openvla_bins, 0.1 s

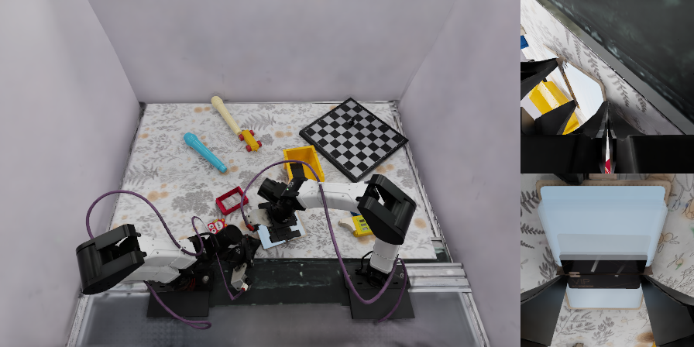R 77 180 984, -23 59 78, -33 -80 50, 85. L -7 235 962, 74 25 63, -66 47 58, 0. Camera 953, -1 -53 -85

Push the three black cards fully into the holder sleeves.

128 128 128 128 128 128 225 128 128 128 128 128 128 0
